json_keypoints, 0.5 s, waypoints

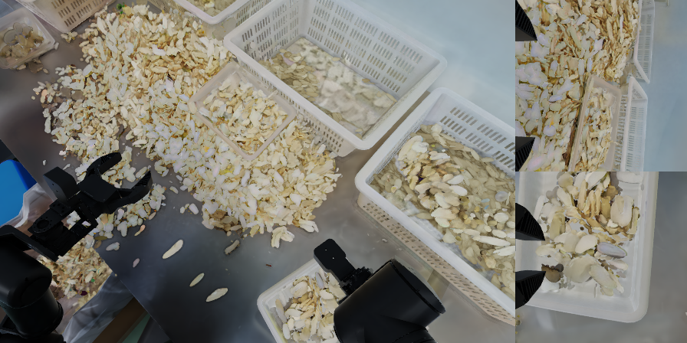R 357 -366 99, -7 -12 -99, 85 -53 0, 33. L 471 227 186, 95 -14 -29, -14 -99 2, 94. Camera 312 -155 815, 36 15 -92, 38 -93 0
{"right": {"points": [365.5, -351.6, 218.2, 334.3, -351.7, 99.4, 379.1, -379.7, 99.4]}, "left": {"points": [357.6, 244.2, 220.9, 463.0, 170.3, 187.6, 479.4, 283.5, 185.0]}}

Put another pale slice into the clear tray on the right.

{"right": {"points": [370.0, -233.6, 198.7, 349.3, -253.0, 79.2, 401.5, -251.7, 81.3]}}
